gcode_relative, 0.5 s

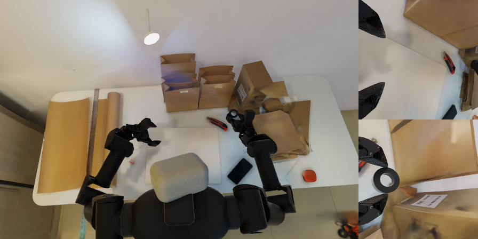R 541 -364 116, 80 4 -60, -5 -99 -13, 59. L 444 102 114, 17 -64 -74, -97 -26 0, 92. Camera 19 -11 1317, 39 -1 -92, -6 -100 -2

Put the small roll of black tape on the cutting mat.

T1 G91 G1 X-80.4 Y130.1 Z-66.2 A4.2 B8.4 C6.5 S17.9
